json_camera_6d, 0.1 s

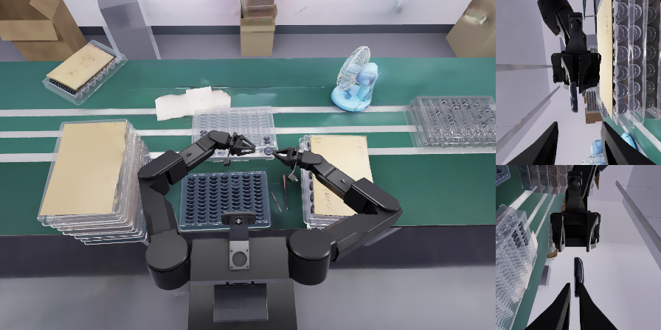R 116 -49 1230, -96 -24 12, -2 -39 -92, 8. L 20 -69 1244, 96 25 -11, 0 38 92, 38. Camera 1360, 1 -46 -89
{"right": {"position": [0.116, -0.049, 1.230], "rotation": [-0.273, 0.888, -0.370, -0.017, -0.389, -0.921], "gripper": 0.008}, "left": {"position": [0.020, -0.069, 1.244], "rotation": [-0.269, 0.890, -0.369, 0.005, 0.384, 0.923], "gripper": 0.038}}

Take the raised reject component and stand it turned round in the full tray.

{"right": {"position": [0.115, -0.049, 1.231], "rotation": [-0.273, 0.887, -0.372, -0.015, -0.390, -0.921], "gripper": 0.003}, "left": {"position": [0.020, -0.071, 1.241], "rotation": [-0.270, 0.891, -0.365, 0.008, 0.381, 0.925], "gripper": 0.038}}
